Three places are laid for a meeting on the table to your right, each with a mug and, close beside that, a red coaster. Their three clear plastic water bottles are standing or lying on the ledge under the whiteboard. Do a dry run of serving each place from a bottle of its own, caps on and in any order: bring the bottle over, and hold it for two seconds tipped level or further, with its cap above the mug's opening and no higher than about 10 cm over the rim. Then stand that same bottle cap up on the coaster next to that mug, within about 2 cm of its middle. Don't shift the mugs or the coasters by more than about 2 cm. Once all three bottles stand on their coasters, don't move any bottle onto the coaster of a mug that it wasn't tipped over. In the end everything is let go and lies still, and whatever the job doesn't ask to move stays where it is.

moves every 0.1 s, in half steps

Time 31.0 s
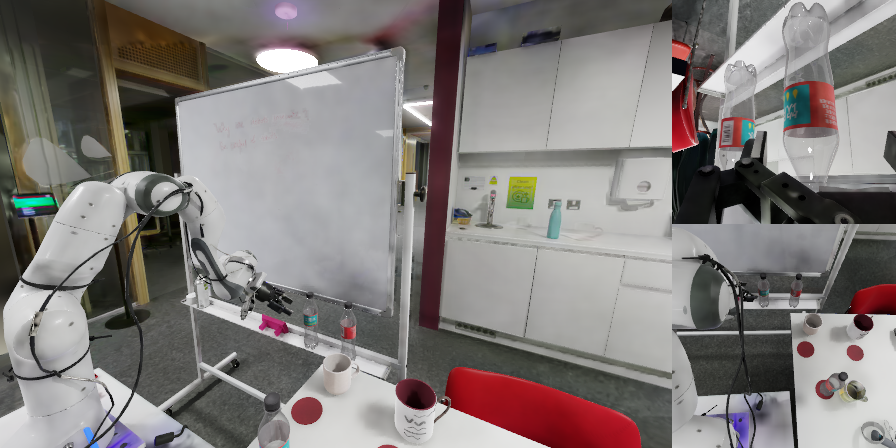C512 R458642506579560514483499599089e380516425

hold
hold
hold
hold
hold
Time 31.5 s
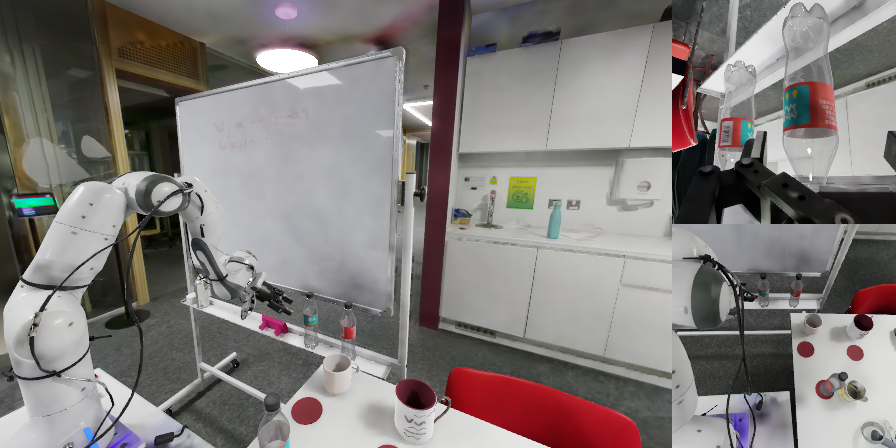C512 R458642506579560514483500599089e381517425

hold
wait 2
R521514501
R543528503
R562544506
R576556510
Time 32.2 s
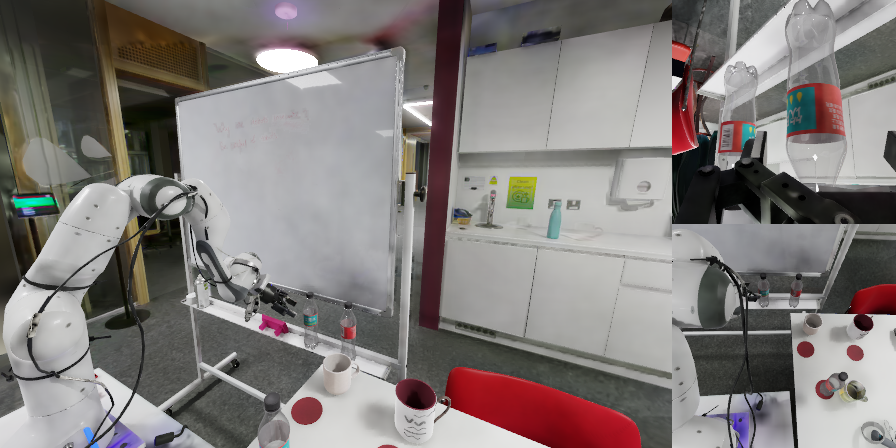C512 R463645506578561513484500599089e384519426

R579562514
R578562518
R566552520
R554542520
R537526516
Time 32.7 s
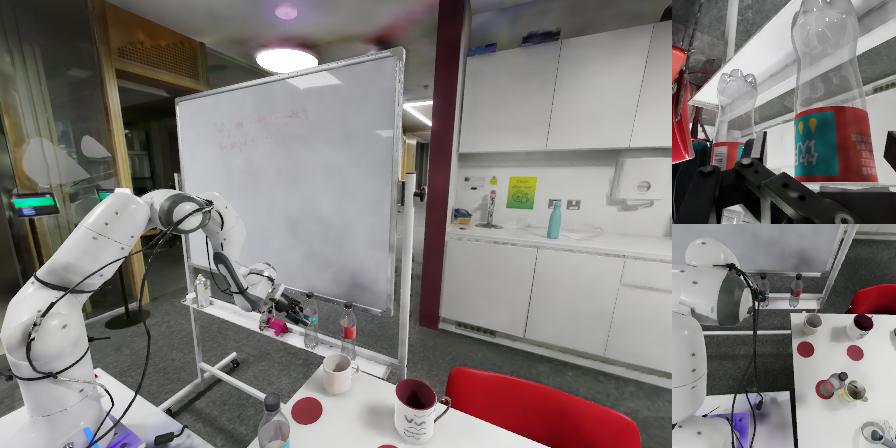C512 R475655507578561512485500599089e392528430

R525516513
R513506510499498497460
R507500507499498497460
R504496505499498497460
R501494503499498497460
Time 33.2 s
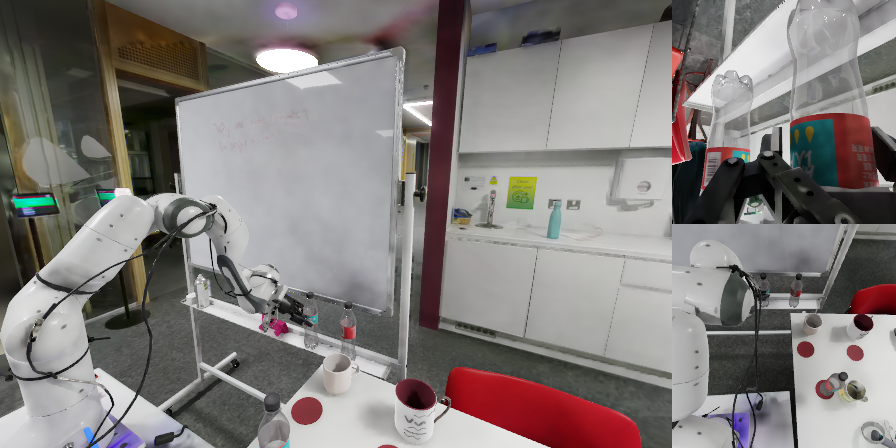C512 R477656508578561513484500599064e393531431

R499494502498498499460
R497496501498498499460
R497496501498500499460
R498496499499500497460
R497478498499500497460
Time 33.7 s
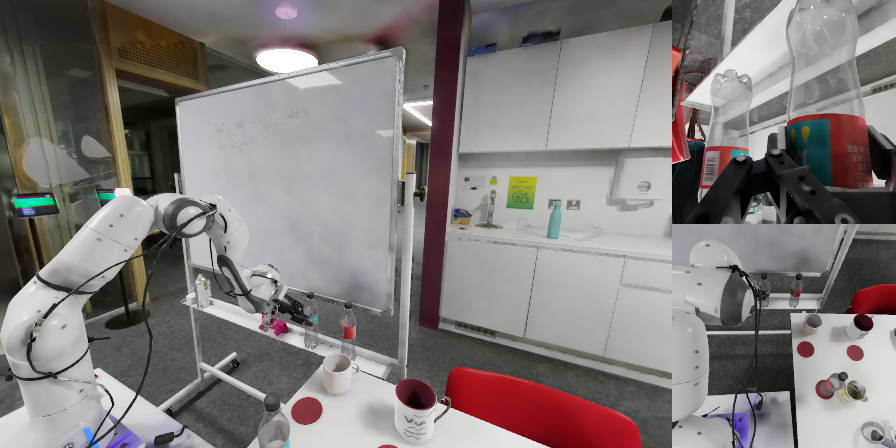C512 R477656509578561513484500599059e393530431

R495460497
R484428476
R471400456
R459386434
R451382415
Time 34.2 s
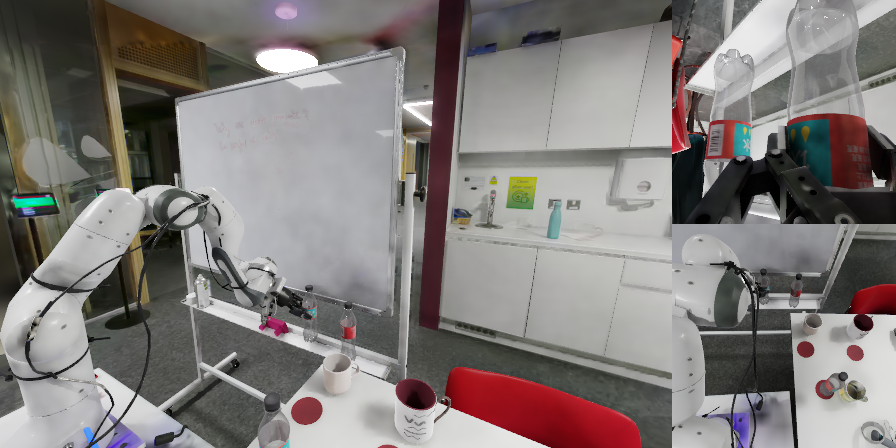C512 R475646507579560514483500598059e389524427

R455402418
R460422425
R469450443
R477472457
R484484469
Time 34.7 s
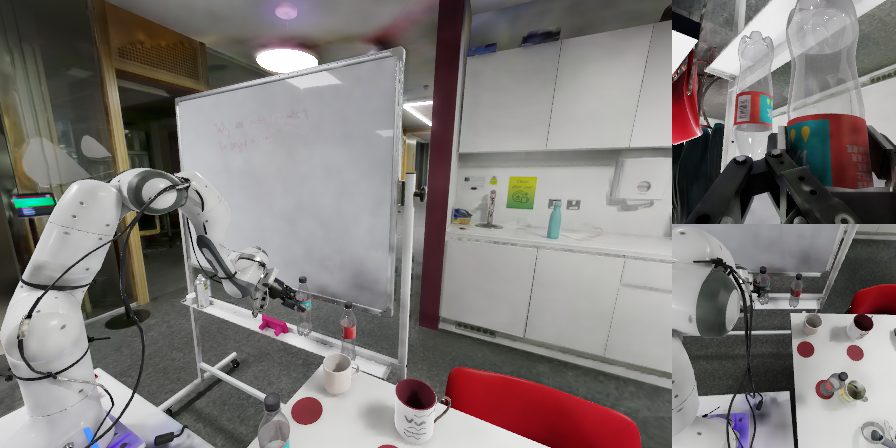C512 R471635499579560514483500598059e383514420

R489490476
R492490479
R493488481
R495486485
R495488490
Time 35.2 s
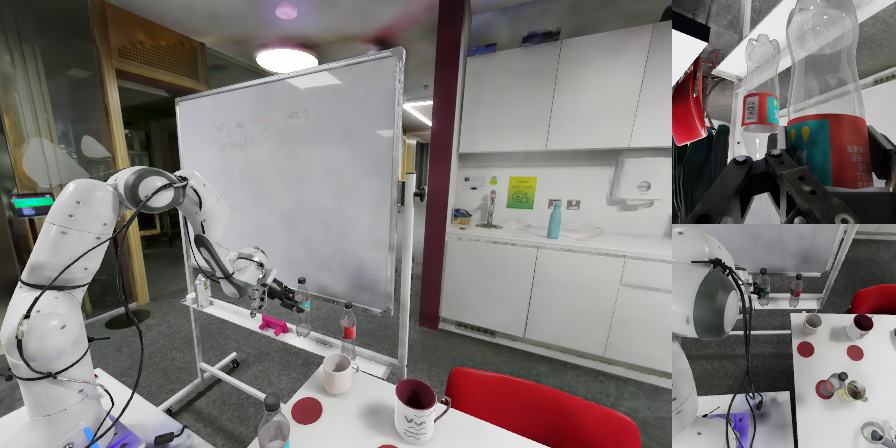C512 R470635497579560513484500599059e382513419

R496492495
R497496498
hold
R500502504
R501502506
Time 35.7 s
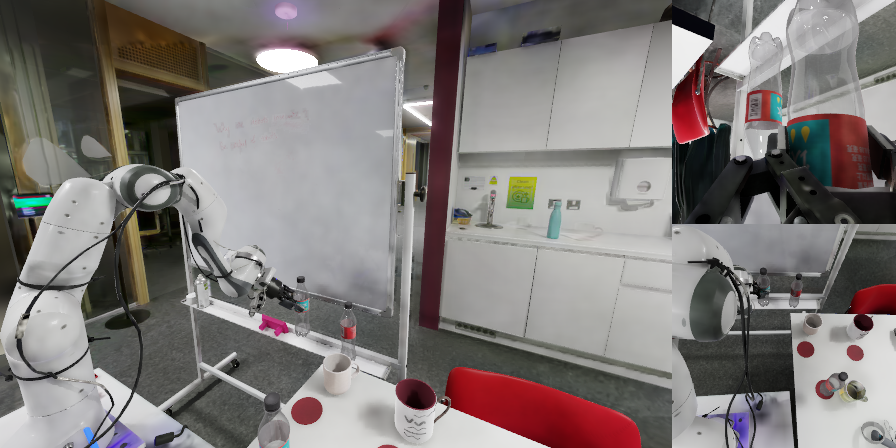C512 R469634496579560513484500599059e381512418

R502502504
R503502502
R503502502
R503502502
R502502504
R502502504
R508500498501504506490
R517498492504508509490
R535492477506516520490
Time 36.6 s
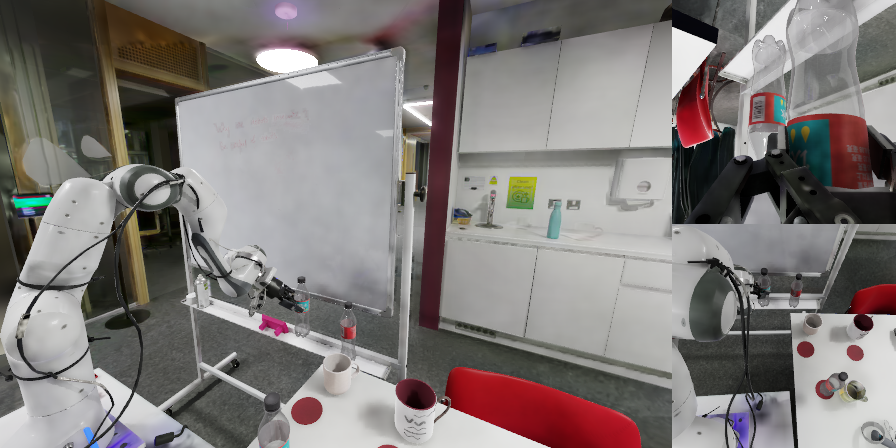C512 R470634495577562510487500599059e381512417

R554484463510524530490
R568478451513530536490
R575474443516532538490
R575474441519530538490
R570478440519530538490
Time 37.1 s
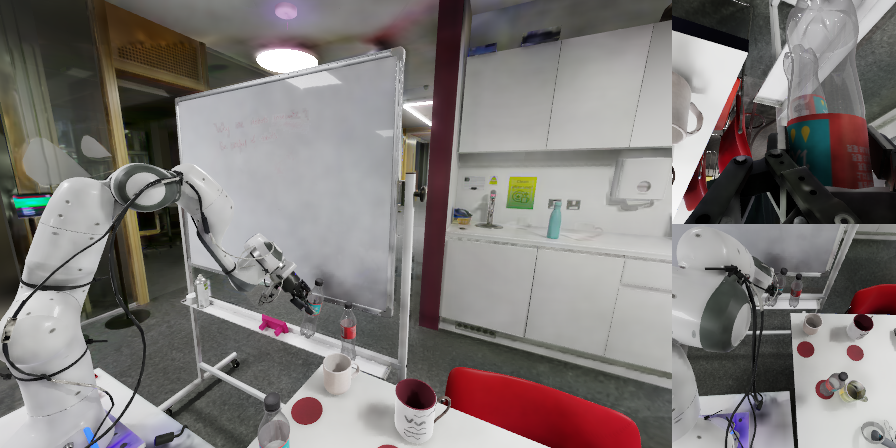C512 R482631485562579501510491599059e386512412

R566482440520528536490
R561484444523528535490
R559486443524526534490
R559486443525526535490
R560490441525524535490
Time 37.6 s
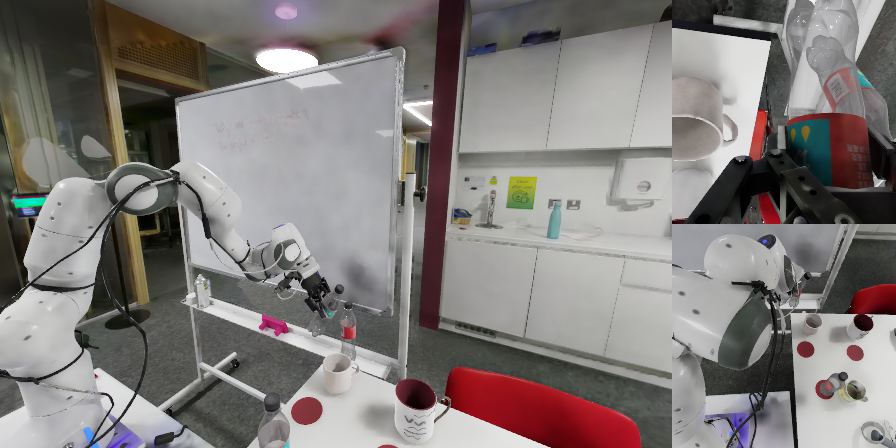C512 R495626472543590504531481593059e391512404

R560494441525524535490
R560500441527522536490
R559504443529522537490
R561508444531520538490
R562508447533518537490
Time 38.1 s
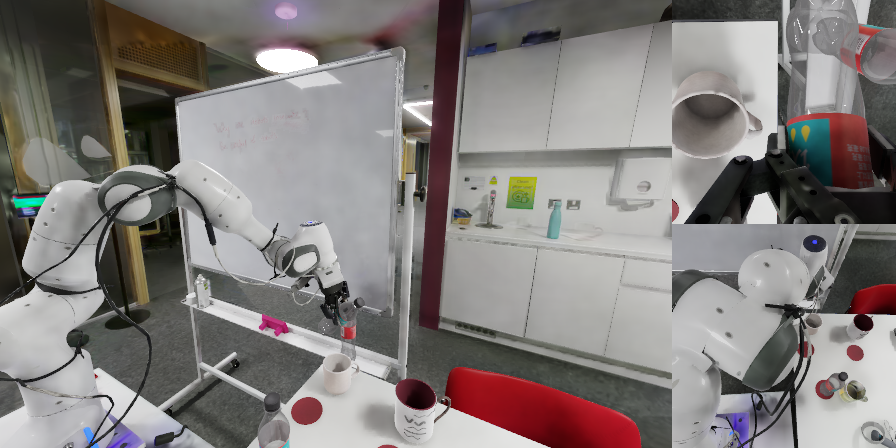C512 R507624458525595516549473583059e398514394

R564510450536518537490
R567508453539518536490
R568508455543518536490
R571506457546518536490
R571504457550516534490
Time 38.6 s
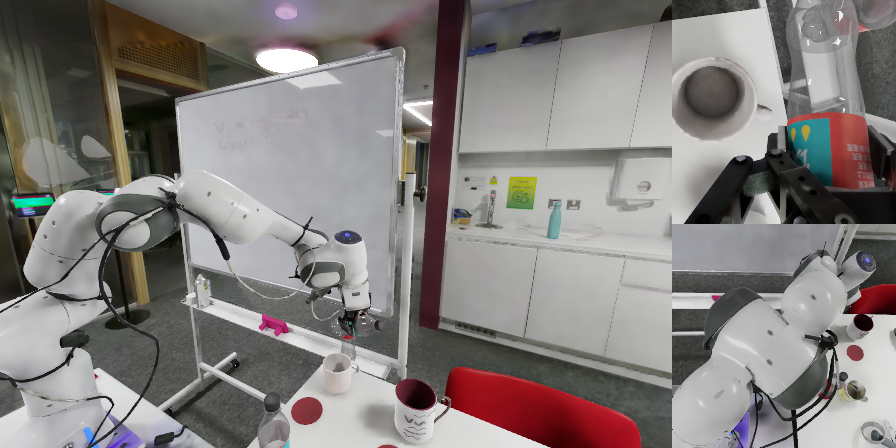C512 R519625445510593536564466569059e408522383

R573502458551516532490
R571502457555516529490
R570500459555516529490
R551498475543512522490
R546496479539510520490
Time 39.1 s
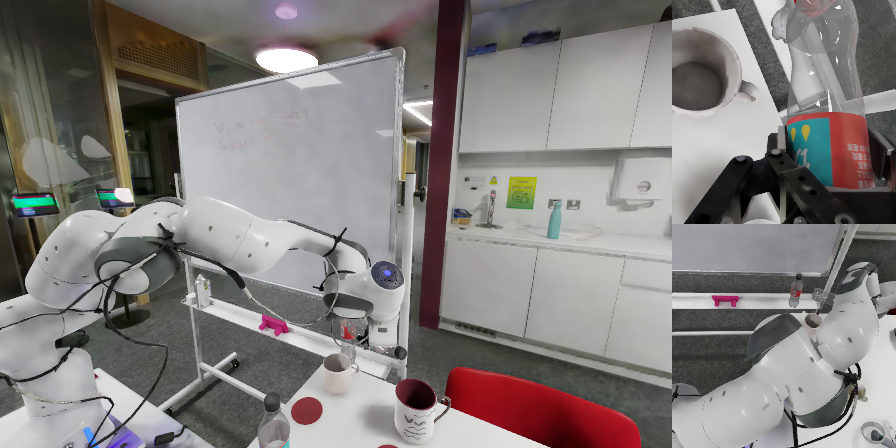C512 R530627434503581559576460551059e418535372

R540492485539510517490
R536488485539510517490
R527488486531506515490
R524488484528506513490
R520488487526506511490
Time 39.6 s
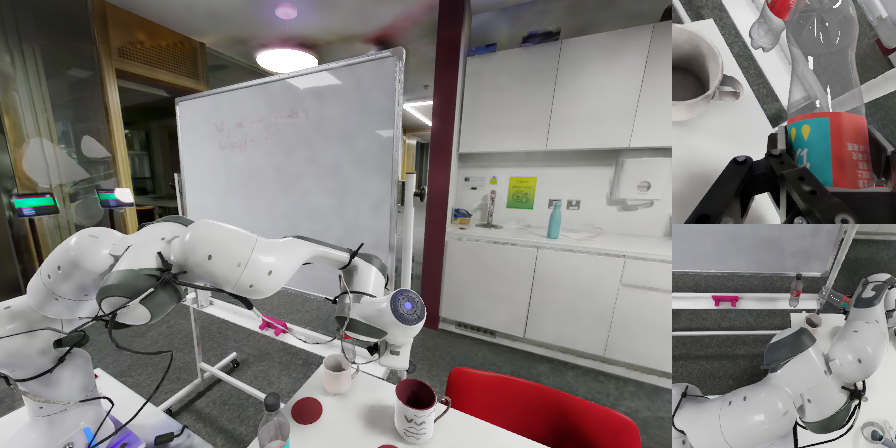C512 R536627431502571571581457541059e422544367

R518486490523504512490
R515486488523504512490
R513488487521504511490
R513488487521504511490
R511488486521504511490
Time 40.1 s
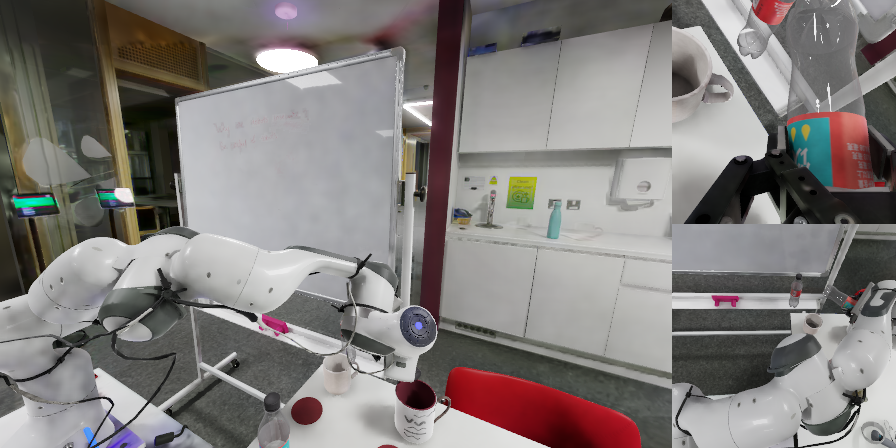C512 R539627428502564577583456535059e423550366

R509488489520504510490
R505488492516502508490
R500488496512502507490
R497486498510500506490
R496486500510500506490
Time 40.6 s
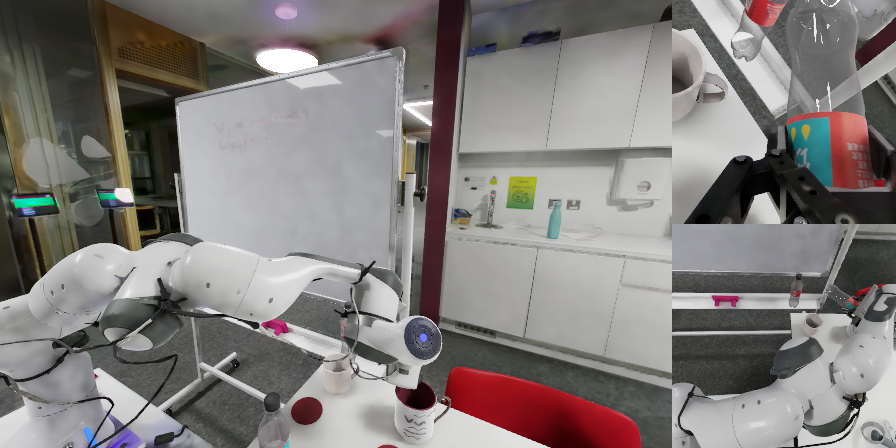C512 R540627428502561579584456532059e424553364

R495486497509500508490
R496490495507500507490
R499494494504502505490
hold
hold
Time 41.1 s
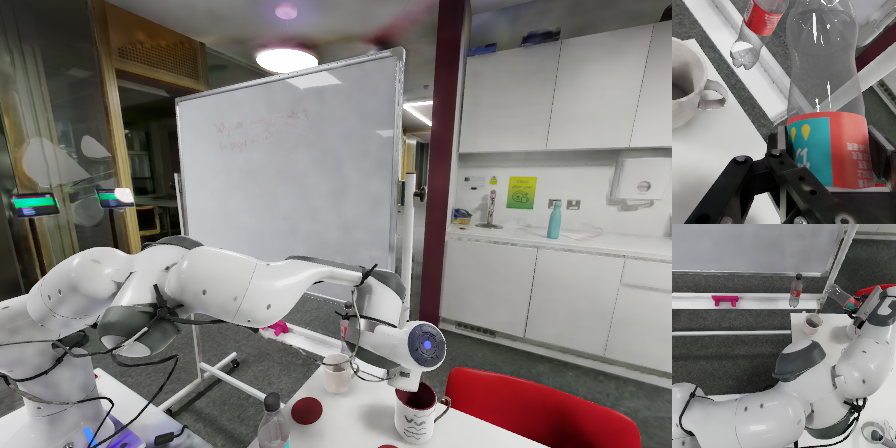C512 R540626427501558581585456530059e424554363

R500500504
hold
hold
hold
hold
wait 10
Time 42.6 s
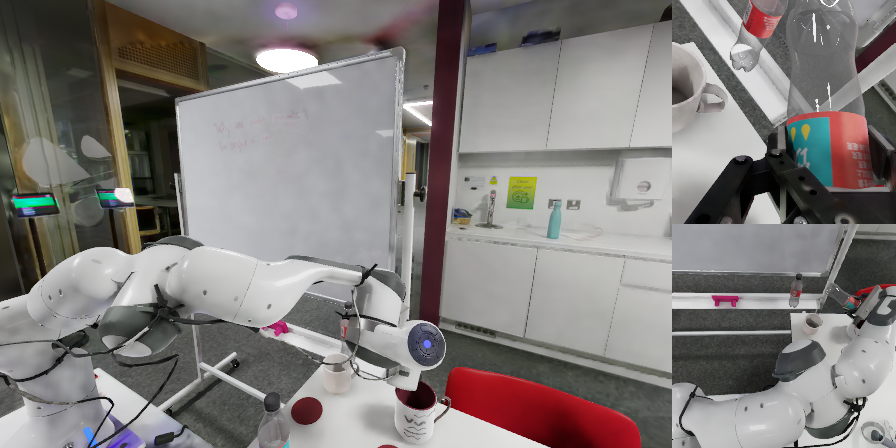C512 R540626427501558582585457530059e424554363

hold
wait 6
R496494488489500498490
R494488475478500498490
R489482460463500496490
R485476453452500494490
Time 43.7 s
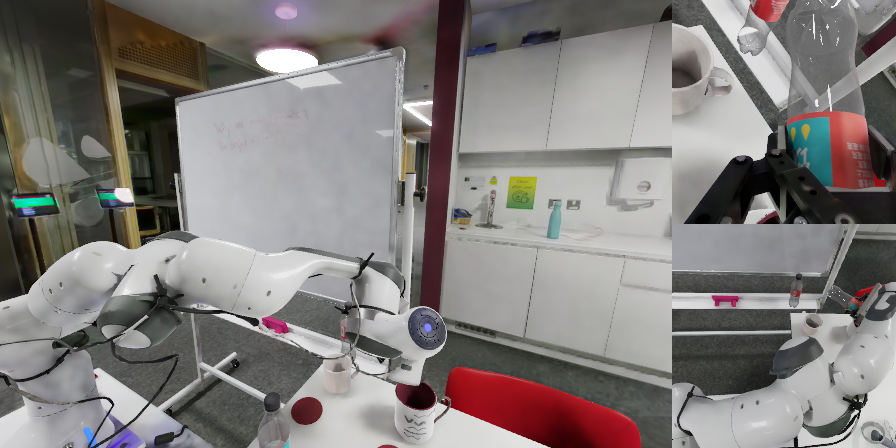C512 R540624423501567574584459535059e423550365

R477474446446500492490
R471474444444500491490
R467478439443502490490
R464482437444502488490
R460486435445502489490
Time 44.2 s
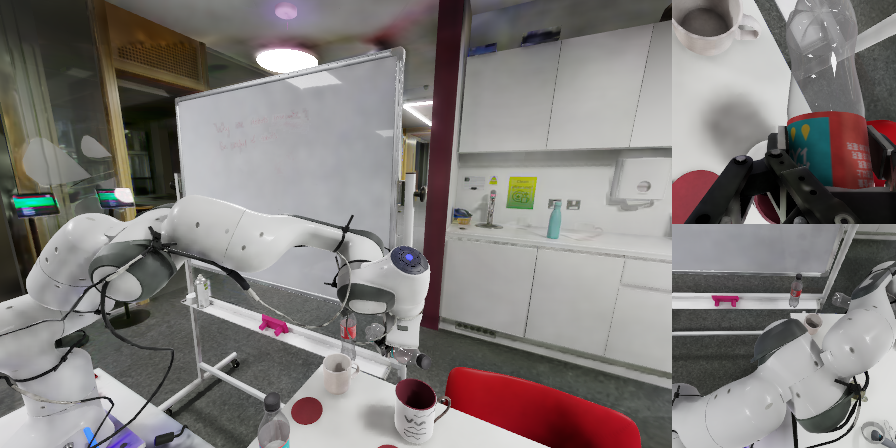C512 R540618412508588546582468548059e417535371

R458488436445500489490
R458490436445500489490
R458492439446500488490
R459494441447500486490
R459496441447500486490
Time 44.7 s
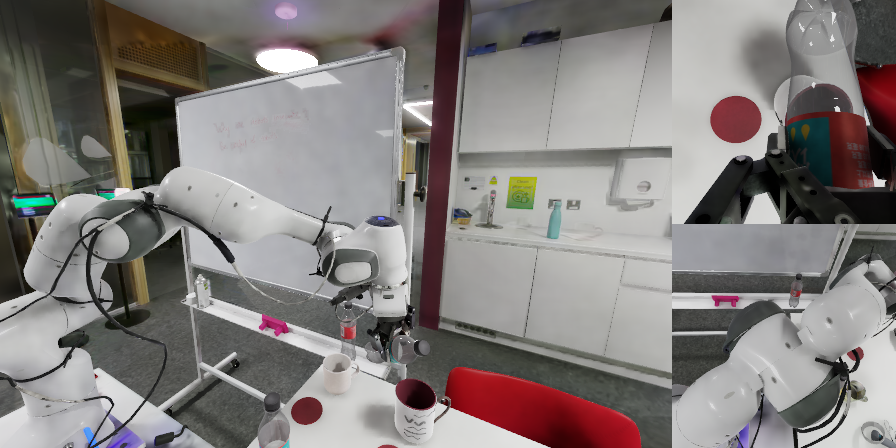C512 R537613399517598512580479556059e410524378

R458498443447498486490
R460498444448496484490
R461502445448496484490
R463506446450496483490
R465512447451494481490
